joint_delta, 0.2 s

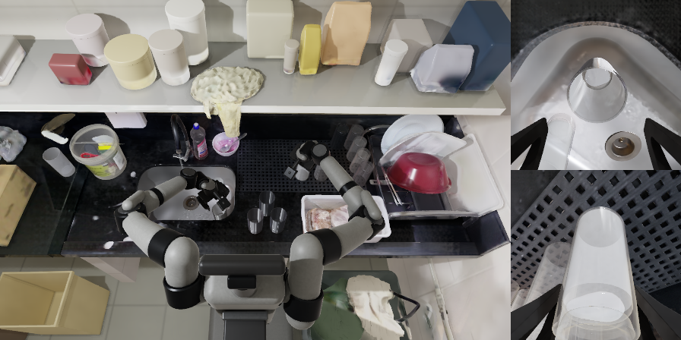R joints -46 46 -41 -93 -46 -20 -80, 544 -230 121, 22 -18 -96, 65 76 0, 58. L joints -54 43 -72 -84 -21 -18 -63, 415 147 2, -13 -12 -98, -65 76 0, 81. Camera -172 -30 1235, 52 1 -85, 1 -100 0

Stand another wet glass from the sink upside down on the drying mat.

R489500491507503504508459 L500500500500500500500502
